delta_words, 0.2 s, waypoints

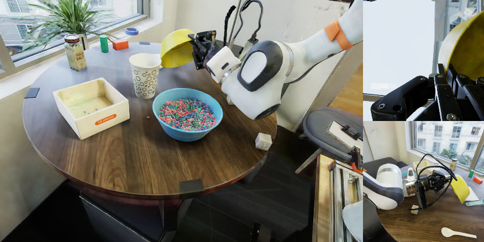R 62 230 663, -54 -16 83, -9 99 14, 5. Camera 376, 8 66 75, 99 -12 0

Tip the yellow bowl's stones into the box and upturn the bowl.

R right 1 up 4 near 3 tipnear 2 cw 1 tipright 1 open 20
